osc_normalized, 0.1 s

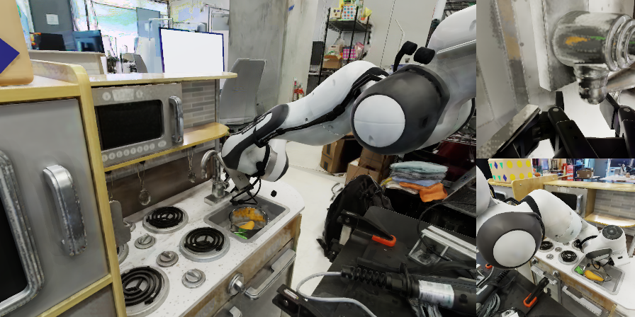R 816 -259 96, 60 -6 -80, 80 -6 60, 43. Camera 231 397 542, 60 -72 -36, -76 -65 4

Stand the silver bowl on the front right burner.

[-0.029, -0.003, 0.045, 0.007, 0.000, 0.006, 0.03]
